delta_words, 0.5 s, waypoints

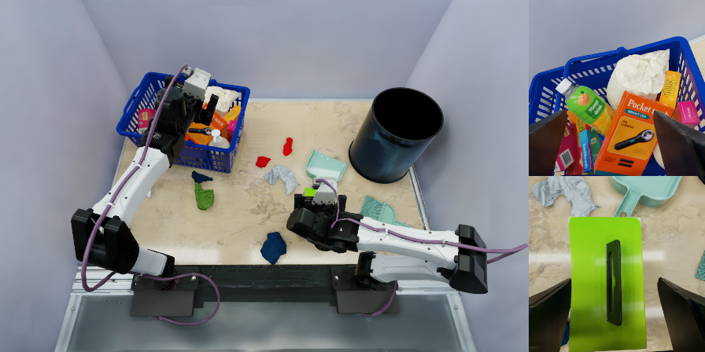R 160 829 343, 4 55 83, 100 -4 -3, 89. L -203 652 619, 14 22 97, 92 33 -21, 89. Camera 978, 1 88 48, 100 -1 0

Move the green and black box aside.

R left 8 down 6 away 3 tipnear 1 ccw 1 tipleft 2 L right 0
